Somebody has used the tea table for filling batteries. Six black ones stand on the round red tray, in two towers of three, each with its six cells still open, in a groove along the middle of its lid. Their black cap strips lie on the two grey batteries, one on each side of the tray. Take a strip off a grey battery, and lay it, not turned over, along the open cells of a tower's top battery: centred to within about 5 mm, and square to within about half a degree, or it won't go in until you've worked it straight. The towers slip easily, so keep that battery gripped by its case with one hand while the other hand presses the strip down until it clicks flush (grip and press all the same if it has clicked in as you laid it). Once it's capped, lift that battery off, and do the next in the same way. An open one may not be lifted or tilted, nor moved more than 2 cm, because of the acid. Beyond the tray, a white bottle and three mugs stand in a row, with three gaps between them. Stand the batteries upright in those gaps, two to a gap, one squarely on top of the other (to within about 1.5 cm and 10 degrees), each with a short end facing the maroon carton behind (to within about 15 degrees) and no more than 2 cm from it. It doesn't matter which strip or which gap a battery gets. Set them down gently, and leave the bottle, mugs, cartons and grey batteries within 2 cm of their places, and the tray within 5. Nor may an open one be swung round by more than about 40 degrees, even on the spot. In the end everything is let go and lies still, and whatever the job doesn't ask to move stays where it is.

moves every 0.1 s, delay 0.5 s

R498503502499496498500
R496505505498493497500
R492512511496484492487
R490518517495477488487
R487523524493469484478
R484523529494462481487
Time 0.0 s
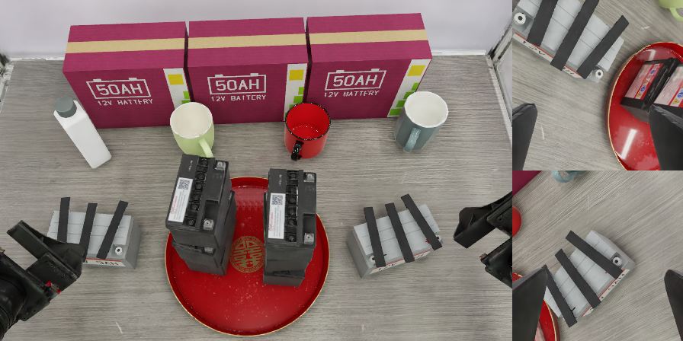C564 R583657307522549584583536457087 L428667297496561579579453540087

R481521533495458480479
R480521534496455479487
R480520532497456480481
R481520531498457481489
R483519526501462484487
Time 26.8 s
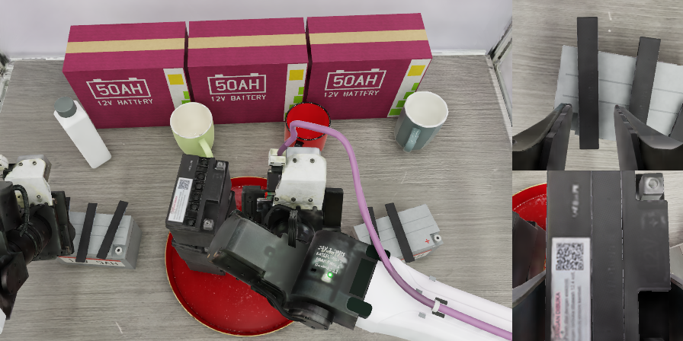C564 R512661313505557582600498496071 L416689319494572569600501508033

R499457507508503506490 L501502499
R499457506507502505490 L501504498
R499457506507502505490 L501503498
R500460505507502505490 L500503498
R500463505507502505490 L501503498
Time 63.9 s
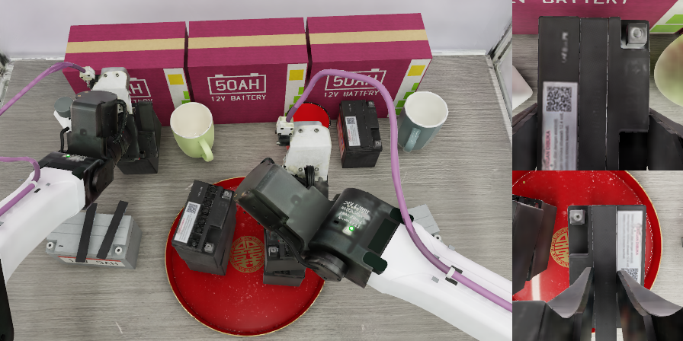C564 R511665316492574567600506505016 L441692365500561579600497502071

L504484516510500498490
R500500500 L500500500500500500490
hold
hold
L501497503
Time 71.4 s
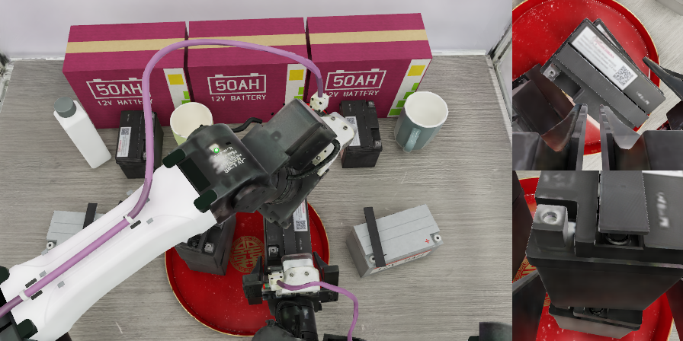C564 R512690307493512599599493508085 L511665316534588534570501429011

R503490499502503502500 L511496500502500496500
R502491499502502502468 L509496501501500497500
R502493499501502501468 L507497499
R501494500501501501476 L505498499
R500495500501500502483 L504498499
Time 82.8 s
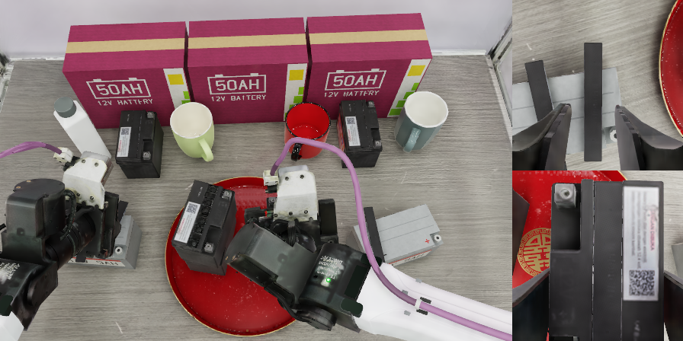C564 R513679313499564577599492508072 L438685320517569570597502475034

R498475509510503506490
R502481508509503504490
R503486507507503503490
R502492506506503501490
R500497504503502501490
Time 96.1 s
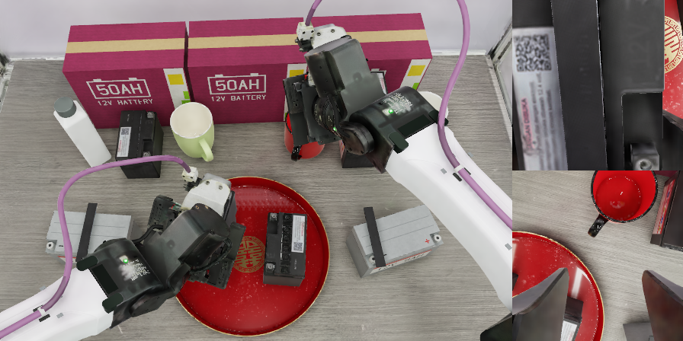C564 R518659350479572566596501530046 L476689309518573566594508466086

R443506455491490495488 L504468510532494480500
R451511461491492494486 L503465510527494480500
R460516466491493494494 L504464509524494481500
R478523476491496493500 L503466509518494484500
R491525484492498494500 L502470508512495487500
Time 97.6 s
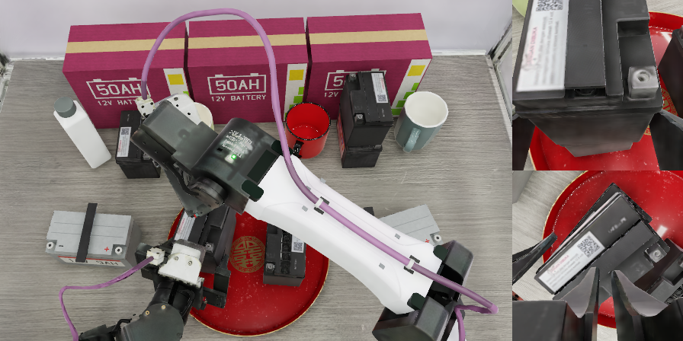C564 R477664321470586542585504553009 L477687310527519594596504472074

R498502498 L500501501
R499502499 L500508501
L500507501
L500507501
L500507500
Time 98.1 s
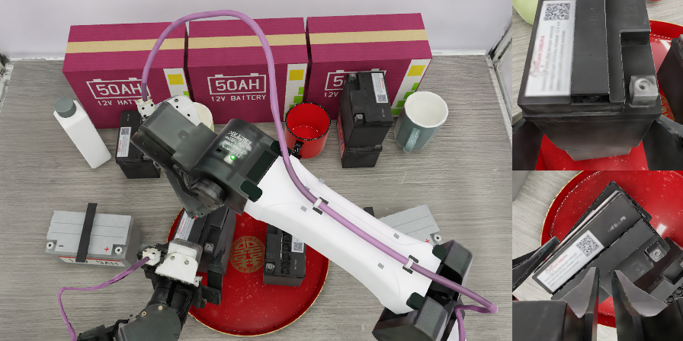C564 R477665320471586541585503553009 L477687310527518594596503472071

L501507500
L500507500
L500507500
L500507500
L501507499
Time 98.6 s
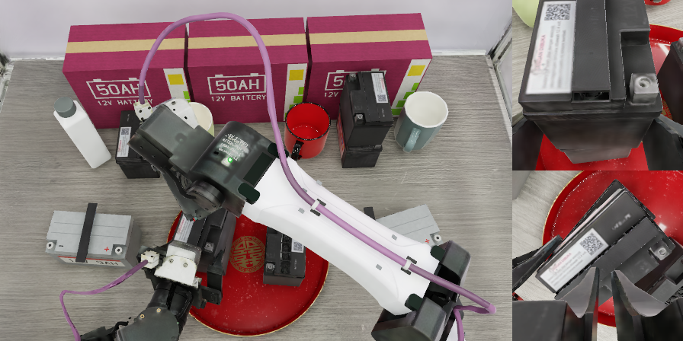C564 R477666320471587541584503553009 L477687310527516595596502472071

L501507499
L501507499
L501507499
L501507499498501501490
L501507499498502501490
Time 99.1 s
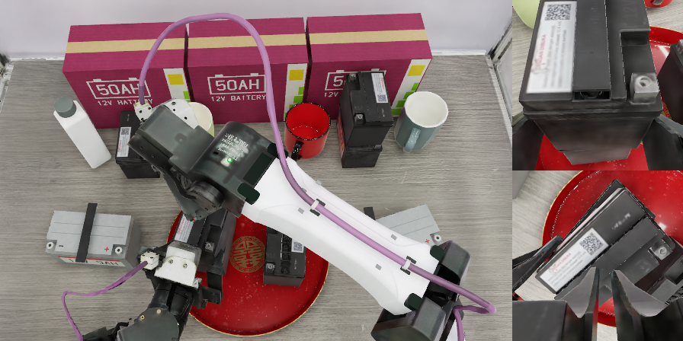C564 R477666320471587541584503553009 L477686310526515595596502473071

L501507499498502502490
L500507498498502502490
L500507499498501502490
R500504500500500499500 L500507499498501502490
R499508500499500498500 L500506499498501502490
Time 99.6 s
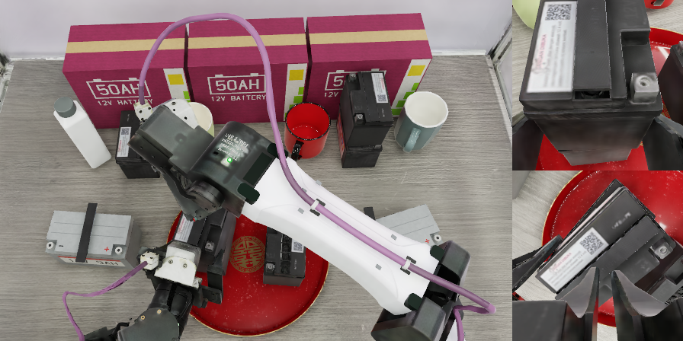C564 R477666320471587541584503553009 L477686310526514595596501474071

R499511500 L500506499498501502490
R498511500499500497500 L500506499498501502490
R498511500 L500506499498501502490
R497508501499500498500 L500506499498501502490
R497504500 L500506499498501502490
R497501500 L500506499
R499506499498500498500 L500506499
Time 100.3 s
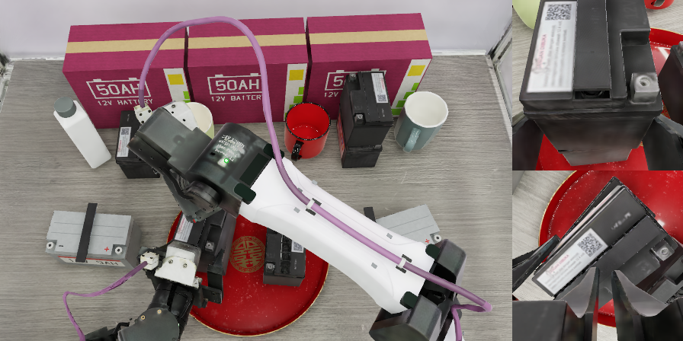C564 R477669320474588539585502553009 L477686310526514595596501474071

R501512497497500496500 L500506499
R505521494495499493500 L497515497496502506490
R509530491492499490500 L494524495494502510490
R524556481484499479500 L486540490490503517490
R538582471476499469500 L478557486487504525490
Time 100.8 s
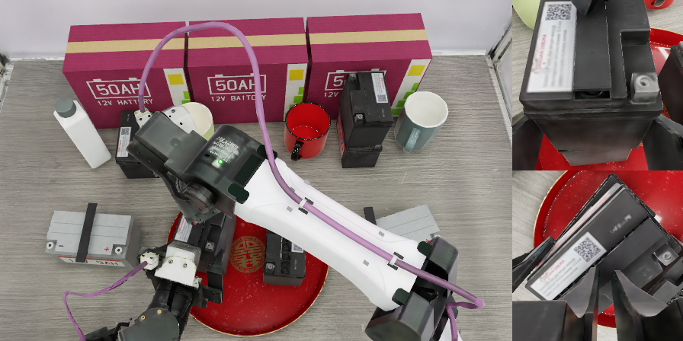C564 R477671320475589539585501553009 L477686310526514595596501474071

R552595460470499461500 L470570481483505532490
R564610451464499453500 L461583476480506539490
R574614442460499448500 L455588473478506542490
R584623435455499442500 L448596469476507547490
R584622435455499442500 L449594470477506546490
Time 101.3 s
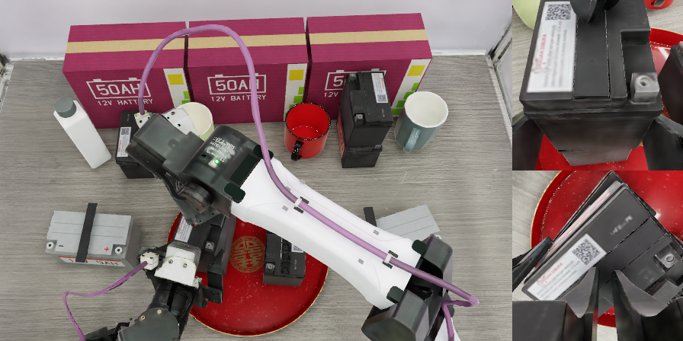C564 R478672320477590538585500553009 L477687310526514595596501474071

R584621435456499444500 L450593470477506546490
R583621435456499445500 L450593470477506546490
R583621435457499445500 L450592470477506546490
R567605447464499456500 L460578476481506539490
R551589459472499466500 L470564481484505531490
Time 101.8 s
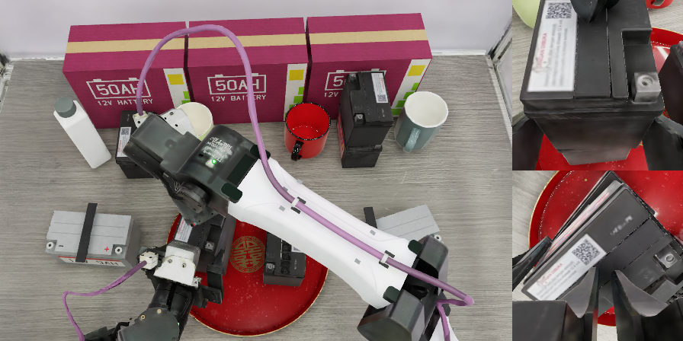C564 R478672320479590537585498553009 L477687310526515595596501473071

R536568469480499476500 L479550486488504524490
R521547480486499484500 L487536490492503517490
R509522489493499492500 L493519495496502509490
R497498498499499502500 L501500499500501500490
R497502497
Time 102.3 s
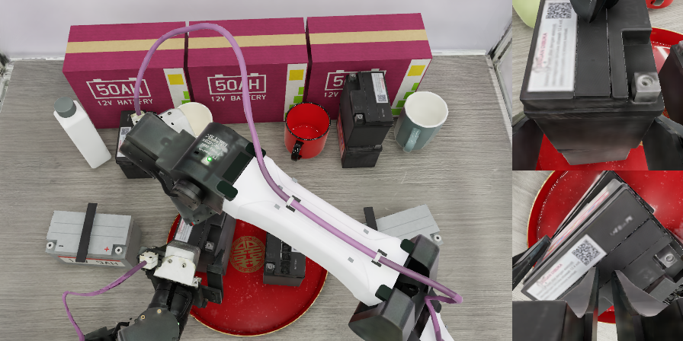C564 R478672320478590538585498553009 L477687310526515595596501473071

R500505497 L500505499
R499506496 L500505499499501503490
R499506496 L500505499499501503490
R499506496 L500505499499501503490
R499506496 L500505499499501503490
R499506496 L500505499499501503490
R499506496 L500505499499501503490
R499506495 L500505499499501503490
R499506496 L500505499499501503490
R499506496 L500505499499501503490
R499506496 L500505499499501503490
R499506496 L500505499499501503490
R496490502502500503500 L500505499499501503490
R494474508507501508500 L500505499499501503490
R491463511510501511500 L500499499499501503490
R489452513513502514500 L500492499499501503490
R488450513513502515500 L500492499499501503517
R490450511512501515500 L500493499499501503517
R502457507510502513500 L501493499500500502516
R513465503509503511500 L502488501
R536477499509507510505 L502483503504499499500
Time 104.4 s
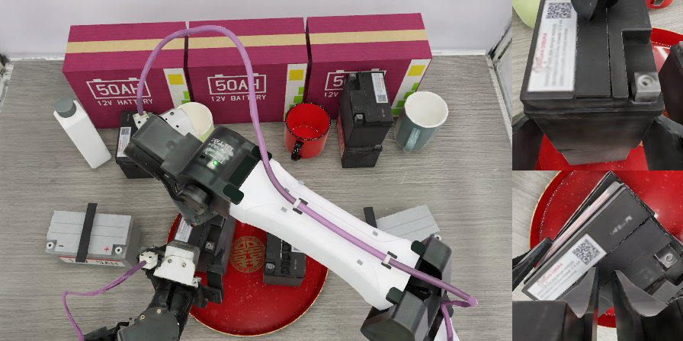C564 R477671321476588541585499552009 L477687310527516595596500473071

R553485500510510509505 L503480503505499498500
R568490502512514510508 L505479507501499499500
R572488506514516512505 L505480510496499501500
R572491507516517513509 L505485515487499505500
R572494507515516512506 L503494517479500508500
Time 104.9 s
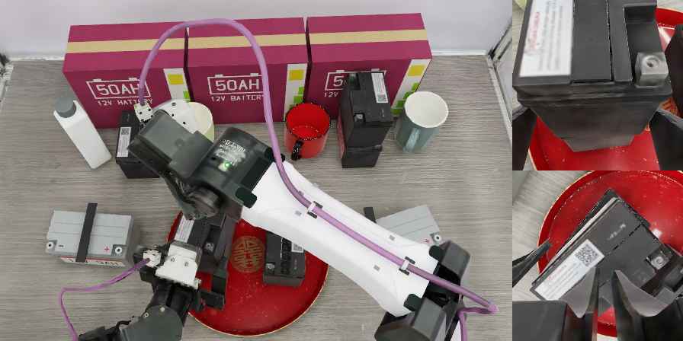C564 R479668320473585545586500551009 L476690309527522594596503471086

R572498506515516511509 L502503515473501511500
R573501506514516510505 L502511511470502512500
R571503505514515508508 L501520504472503513500
R570504504514513507505 L499523499476503512500
R556507505513510505506 L497521494483503509500
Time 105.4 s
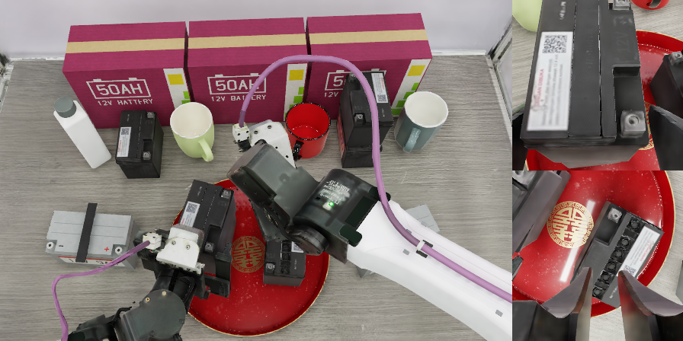C564 R512674316480581555594499535022 L479680315526525593596499474086

R544511505511506505500 L496516494489502505500
R520510507508501504500 L497511496494501503500
R505510508507498504500 L499506499497500501500
R494501510506496504500 L500503501
R491495510506496504500 L500502502
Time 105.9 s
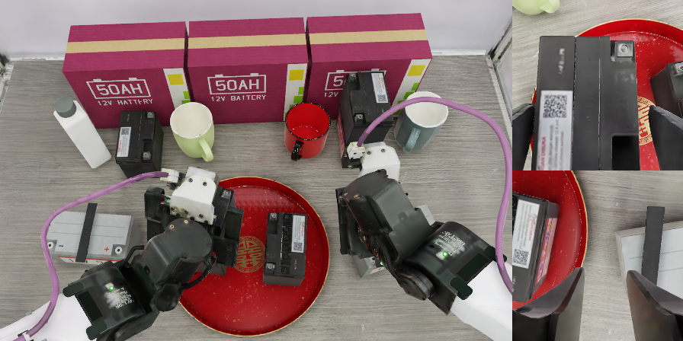C564 R544681315491574566599502512032 L480679319523551583596501473086

R492489510506496504500 L500501502499500500468
R493489509506497503500 L500500502500500500468
R494490507505497503500 L501499501500500500476
R495491506504497503500 L502499500500501500485
R496492505504497502500 L502499500500501500484
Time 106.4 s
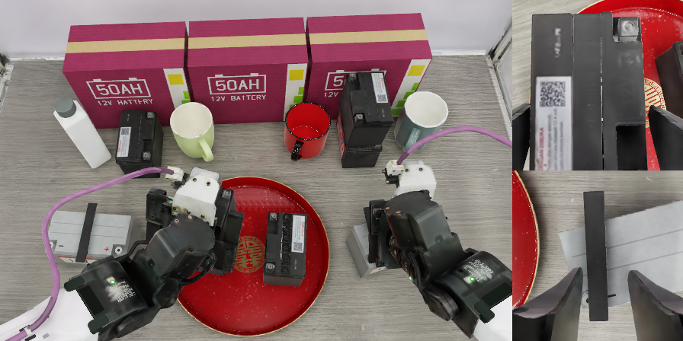C564 R551687315492572569600503508033 L479682318523556580596502472082

R497493504503498502500 L502499500500501499484
R498495503 L502499500
R499497501 L502499501
L505487505504500496490
L508476509507499493490
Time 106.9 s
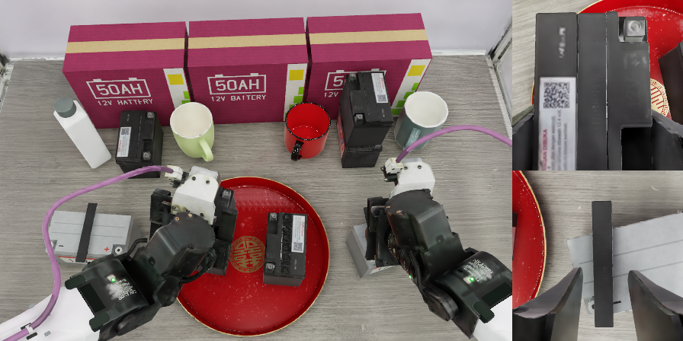C564 R550686316490570570599504510033 L479682318522556580596502472071

L510466511508498491490
L512455513510498489490
L511453511509499490490
L510450510509499491490
L508452508508499492490
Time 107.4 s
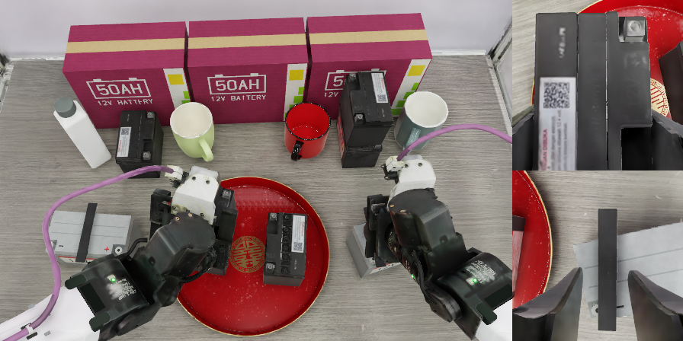C564 R549685317488569572599506512033 L479682318522556580596502472071

L506453508508499494490
L505458508508499494490
L505462508508499495490
L506462511510498494490
L506462512511498493490
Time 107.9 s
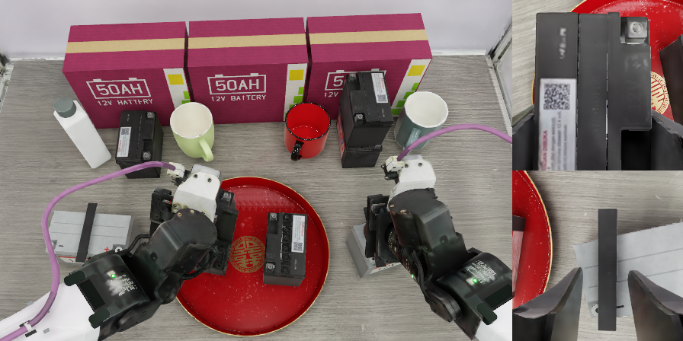C564 R549685317488569572599506512033 L478682316521561576596503471070

L507462514512497493490
L507462514512497493490
L507462514512497493490
L507462514512497492490
L507462515512497492490
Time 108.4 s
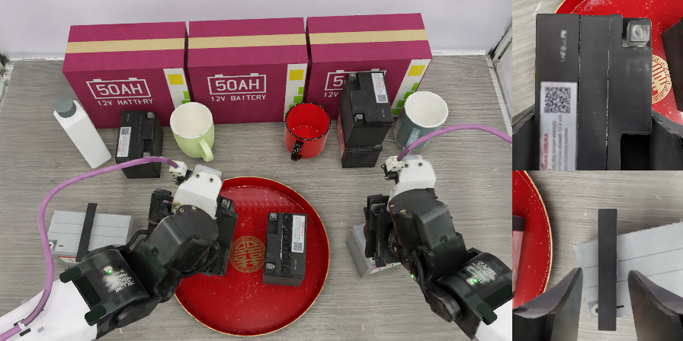C564 R549685317488569572599506512033 L478682314520566572595504469070

L507463516513497491490
L508464516513497491490
L509466516513497490490
L509467515512497490490
L509471514511497490490
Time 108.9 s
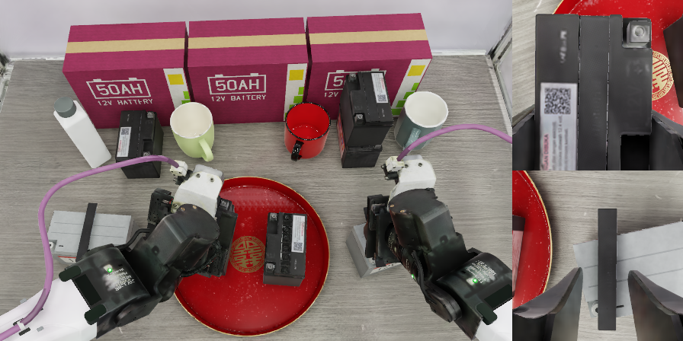C564 R549685317488569572599505512033 L477682314519567572595506469070

L510477512509498491490
L510485510506499492490
L510492507504500494490
L509496504502501495490
L509496503502501496490
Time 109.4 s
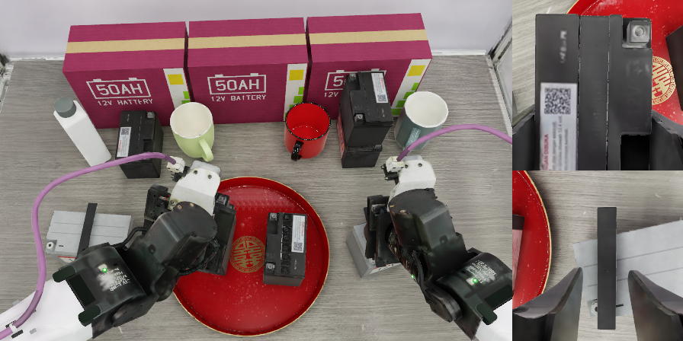C564 R549685317488569571599505512033 L476677315519563575595507471070

L508496504502501496490
L508496504502500496490
L508496504502501496490
L508496504502501496490
L508496504502500496490
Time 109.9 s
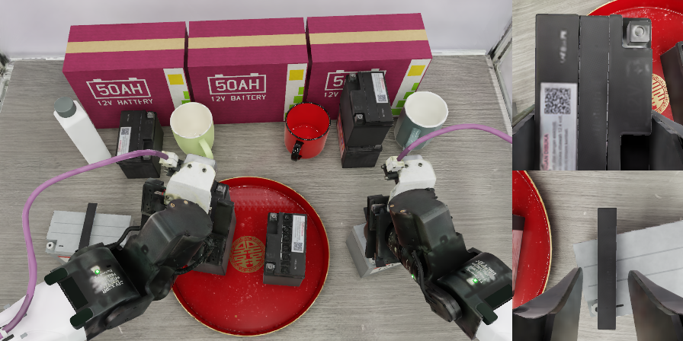C564 R549685317488569571599505511033 L477674317519559578596505473070

L508496504502500496490
L508496504502500496490
L508496504502500496490
R500508501497500498500 L508496504502500496490
R501516501494500496500 L508496504502501496490
R500521501492500495500 L508496504502501496490
R500524500491500495500 L507496504502500496490
R500521500492500496500 L507496504502500496490
R500518500493500496500 L507495504502500496490
R500512500495500497500 L507494504503501496490
R500508500497500498500 L507493504503501496490
R500505499 L507493504503501496490
R500505499 L506493505503500496490
R500505499498500499466 L506493505503500496490
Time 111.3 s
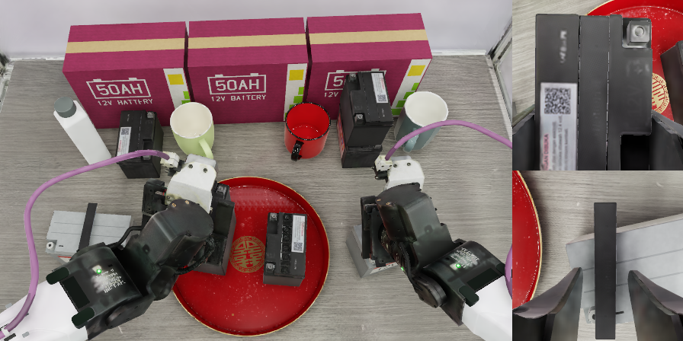C564 R549692317492576565599501511033 L477675317519560578596505473070

R500505499498500499466 L506493505503500496490
R500505499498500499477 L506493505503500496490
R501505498498500499485 L506493505503500496490
R501505497499500499485 L506493505503500496490
R501505497499500500485 L506493505503500496490
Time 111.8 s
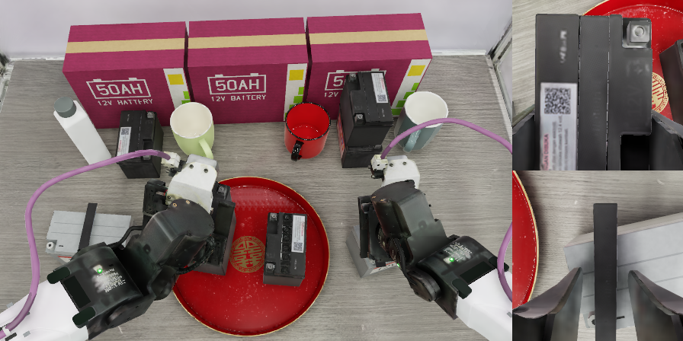C564 R549693317493577564599500511023 L477675317519560578596505472070

R501495497 L505488513505502495490
R501485498 L504483522506504493490
R490472497499501500490 L498477538507506492490
R479460498500502501490 L491471552507507491490
R454462498502506502490 L477469564508502491490
R436473494501510503490 L470467570508498492490
R428488491500514503490 L469459575511495489490
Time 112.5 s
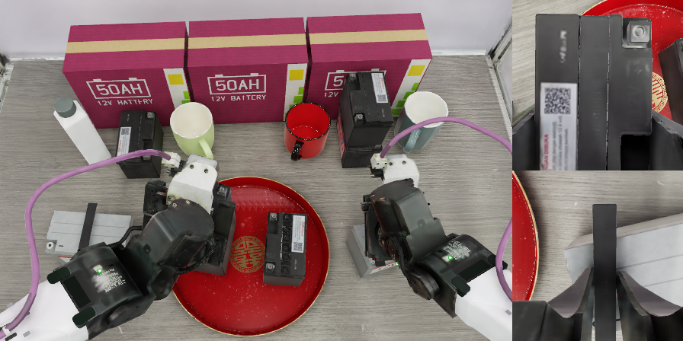C564 R549692317494577563600500510015 L478675318522561576595503470070

R429495492501518503490 L471452579514494488490
R447502497503519504490 L470447582517493488490
R460506500504517504490 L467444585520492489490
R482511501504513503490 L471458576517493491490
R495511503504510502490 L474472567514494494490
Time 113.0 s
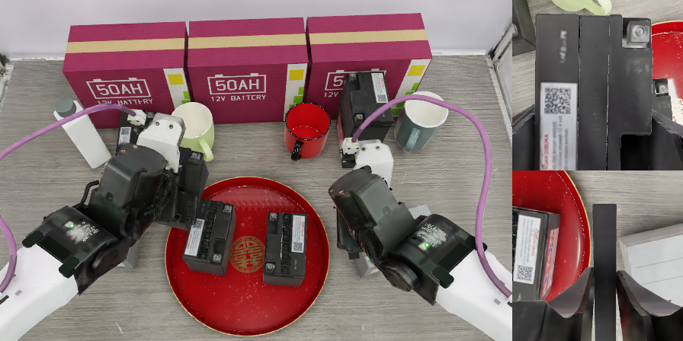C564 R529681316492577563600502510015 L462674336516563576598500479070

R501504503504506502490 L483486547510496497490
R501500503504504501490 L490495532507497499490
R501500501503502500490 L499489520508500499490
L503478516510502497490
L504470515512502496490
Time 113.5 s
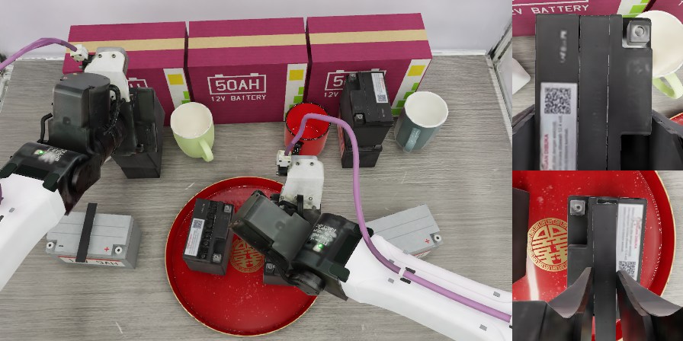C564 R512686314500577564600504495015 L444669361503559581600497499070

L504467514513502496490
L503467514513502496490
L504467514513502496490
L504467514513502496490
L504467514513502496490
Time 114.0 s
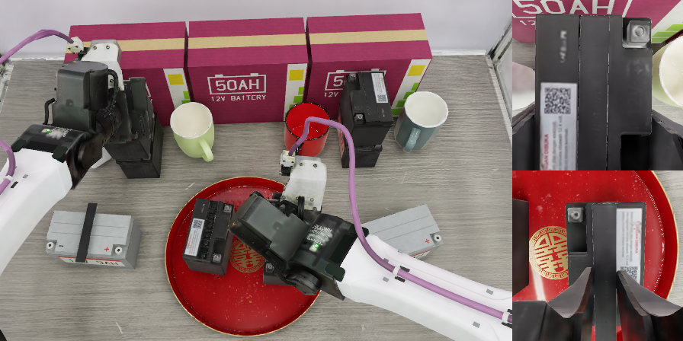C564 R512686315501576565600505492015 L441676365498563578600499503070

L504468514513502497490
L504469514513502497490
L503471513512501497490
L503474512511501497490
L503476512511500498490
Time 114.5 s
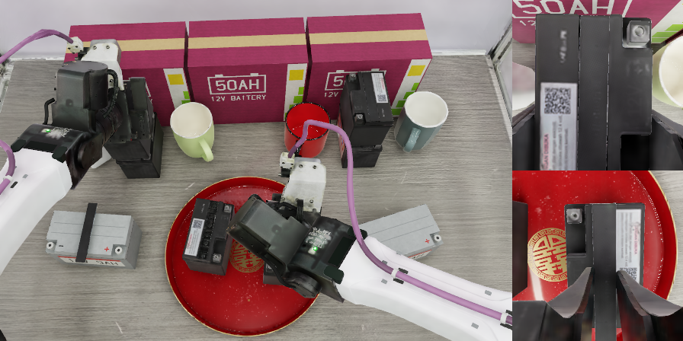C564 R513687315502575566600505492015 L441676365499563578600499503070

L503480512510500498490
L503484512509500498490
L503488513508500498490
L503489513508500498490
L503489513508500498490
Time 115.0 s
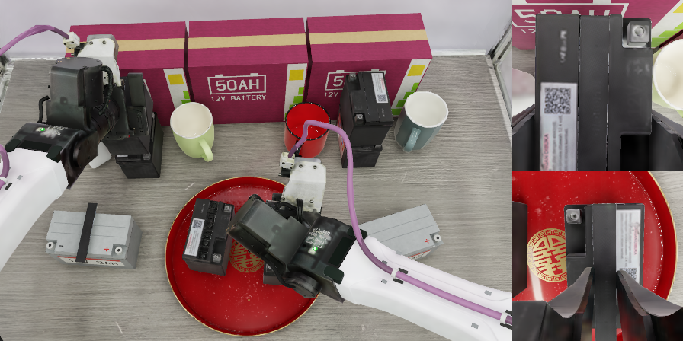C564 R513687315502575566600505492015 L441672366501560580600497501070

L503489513508500498490
L503489513508500498490
L503489513508500498490
L503489513508500498490
L503489513508500498490
L503488513508500499490
L503488513508500499490
L503488513508500499490
L503488513508500498490
L503495516506500499490
L503502518505500499490
L501509521503499499490
L500515523502499500490
L500512523
L500503521505499499490
R500502501 L501492520507500499490
R499503501499501499490 L502486519509500499490
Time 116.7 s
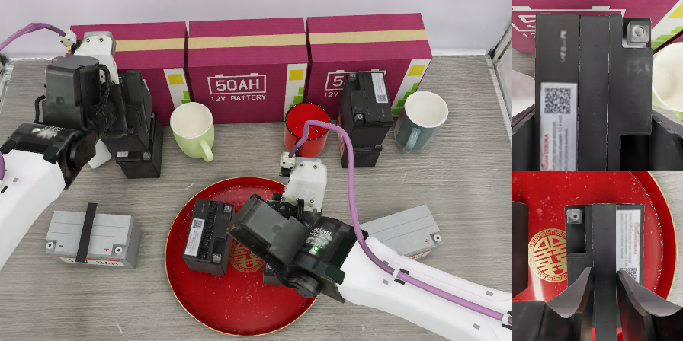C564 R513686315502575566600505492016 L441672366501560580600497501070

R499503501 L502490519508500499490
R499502501 L502495519507500499490
R499506501499501498490 L502500519506500499490
R499511501498501497490 L502505519504500499490
R499515501497501495490 L502506518504500499490
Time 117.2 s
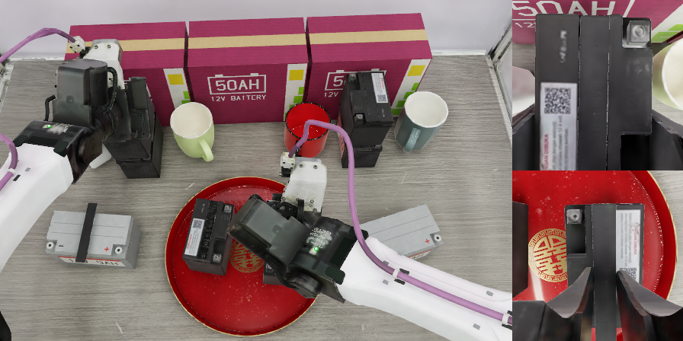C564 R513687315502575566600505492016 L441678367500564577600498502070

R499519501496501494490 L502505518504500499490
R499519502496501494490 L502505515503500500490
R499516502497501495490 L502506512502500500490
R499510502498500496490 L501508510501500500490
R499506501499500497490 L500513507499500501490
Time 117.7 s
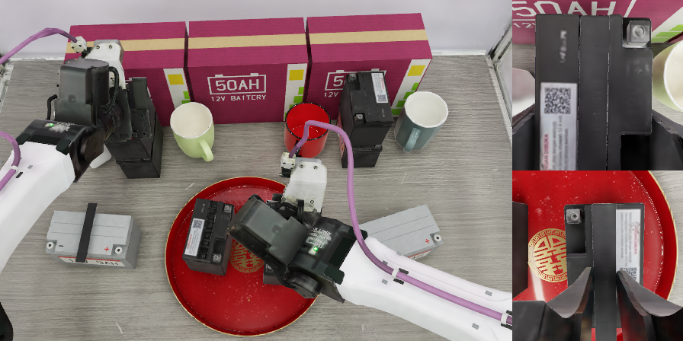C564 R513689315503576565600503491016 L441682367500566575600499502070

R500504501499500497490 L500515505498500501490
R500504501 L500518504497500501490
R500504501 L500517504
R500504501 L500517504
R500504501499500498517 L500517503497500501517
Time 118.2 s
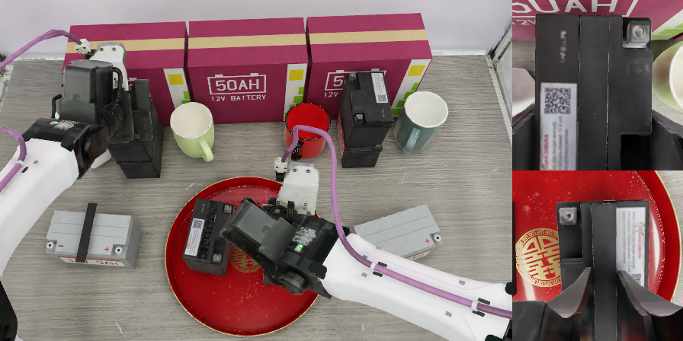C564 R512692315506577564600500490016 L441683368500567574600499502070

R500504501499500498517 L500517503497500501517
R500504501499500499516 L500519501497500501516
R499504500 L495551480484500503500
R501504499 L493581466472500505500
R501504498 L493586463470500506500
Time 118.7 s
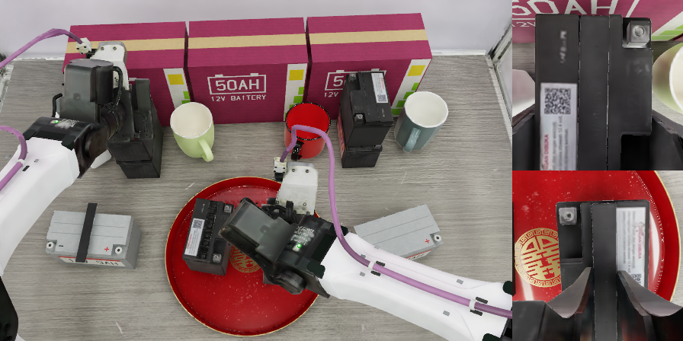C564 R512692315507577564600499490016 L441682368500567575600499501071

R501504498 L493580465472500505500
R501494498500500503500 L493564467475500505500
R501484498502500505500 L495541472482500503500
R501485496502499505540 L496520480488500502500
R500485494502499505540 L497510485492500501500
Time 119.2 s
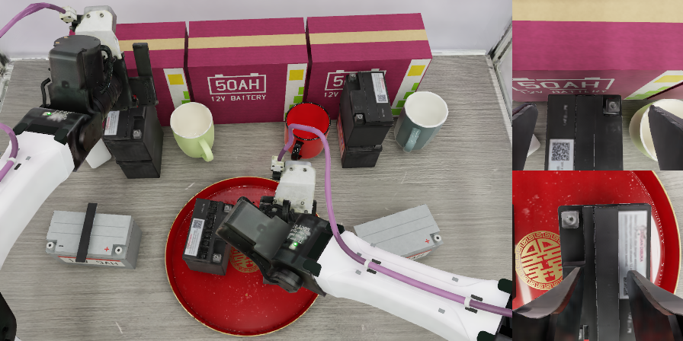C564 R512692316508576564599498490031 L443670378501551586600496501086

R500486493502498504540 L498498487494500501500
R500486494502498504517 L499486489497500500500
R499487493502498504512 L500466490
R499487492502498504500 L501446492
R499486492503498504500 L503427493505500499500
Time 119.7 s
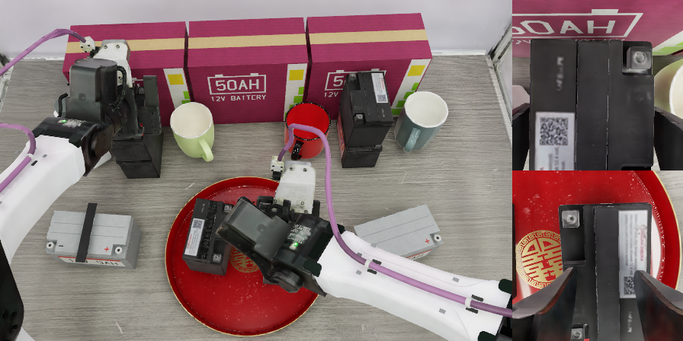C564 R512692315507577564600499490071 L441686371499567575600499502086

R499486492503498504500 L505418493506501499500
R499493493501498502500 L514432484503504499495
R499501496500499500500 L523451476499506501495
R499512496499499497500 L539476465494511502486
R499522496497499494500 L553491458492516503490
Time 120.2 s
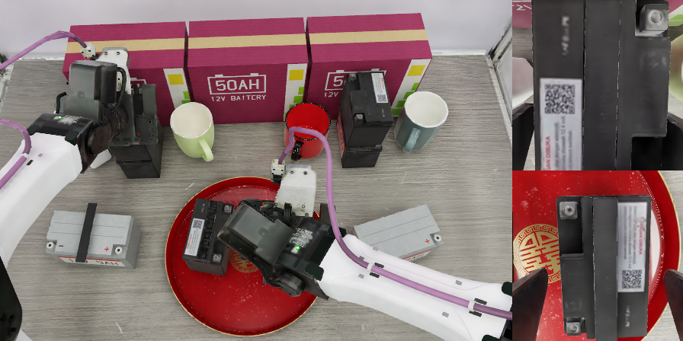C564 R512693314506577563600498492085 L440679367498570571600500502086

R499523494503499494500 L561497455491519503483
R498516494509499496500 L561498455492520503489
R498504494519500500500 L560499455492520503482
R496494499528501503500 L560500455492520503489
R496490503533502505500 L561501456492520503482
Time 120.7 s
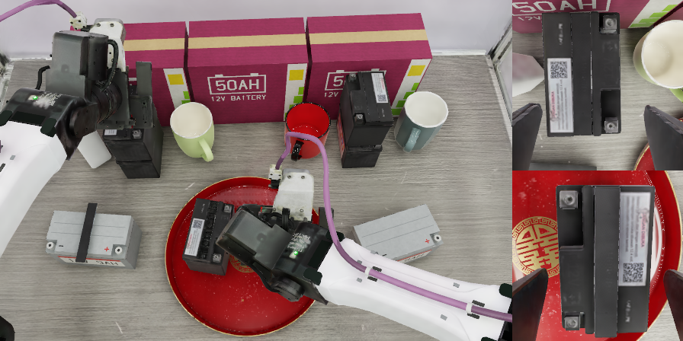C564 R512698312509579561600493494085 L451669358505574567600502491071

R496484505536503507500 L562502457492520503489
R496479507537503509500 L564505459491520503482
R496476507538504509500 L564509459490520503489
R496476506537504510500 L563511457489519503482
R496476506536504509500 L563510456488519503489
